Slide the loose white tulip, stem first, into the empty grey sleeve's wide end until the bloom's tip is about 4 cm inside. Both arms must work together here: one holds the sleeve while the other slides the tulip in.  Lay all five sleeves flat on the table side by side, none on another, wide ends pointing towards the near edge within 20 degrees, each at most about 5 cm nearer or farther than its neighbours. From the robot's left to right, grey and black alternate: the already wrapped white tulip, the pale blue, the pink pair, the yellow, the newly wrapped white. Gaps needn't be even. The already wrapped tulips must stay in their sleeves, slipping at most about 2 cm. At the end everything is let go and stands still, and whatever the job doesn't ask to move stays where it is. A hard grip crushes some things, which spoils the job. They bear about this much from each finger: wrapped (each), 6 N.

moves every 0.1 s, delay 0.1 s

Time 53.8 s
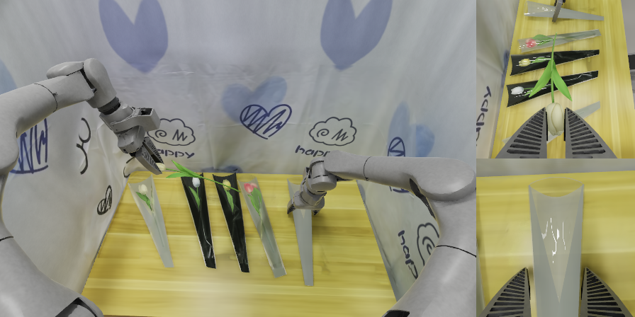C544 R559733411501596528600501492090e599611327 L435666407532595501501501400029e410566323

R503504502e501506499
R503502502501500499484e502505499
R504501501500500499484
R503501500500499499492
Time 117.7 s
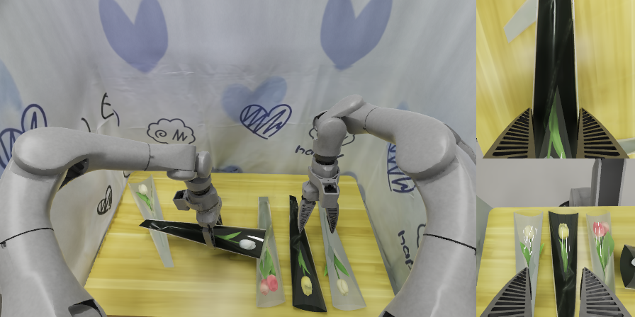C544 R557696368501596470400503504086e587590330 L479718375512599496529500596077e420579336

L510499491500521499500
L510499491500521499500
L509499492500521500500
L509499493500521500500
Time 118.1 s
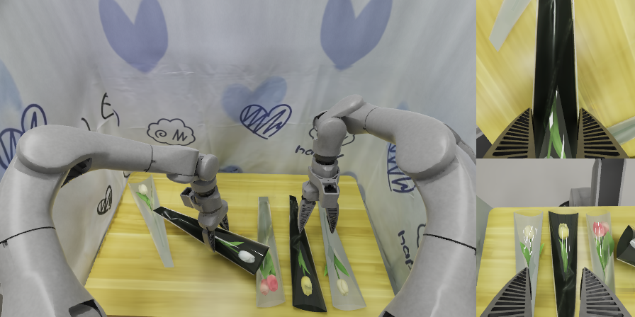C544 R557696368501596470400503504086e587590330 L482718372510599493556500583077e423577336

L509499493499521500500e518493501
L508500493499520500500e520492501
L509498496501521499500
L508498495500521499500
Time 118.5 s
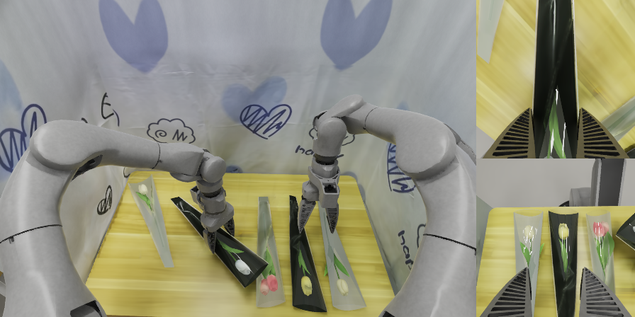C544 R557696368501596470400503504086e587590330 L484718370508599490577500564077e429576337

L507499494500521500500e520496501
L508501494500521500500e525495501
L509498497500522500500
L509498497500521500500
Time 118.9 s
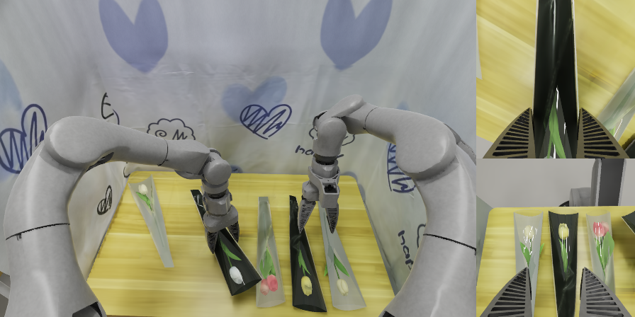C544 R557696368501596470400503504086e587590330 L486717368504599489592500539077e435575337

L508500495500520500500
L507501494499521500500e526497500
L507504495499520500500e531498499
L508503498500519500500
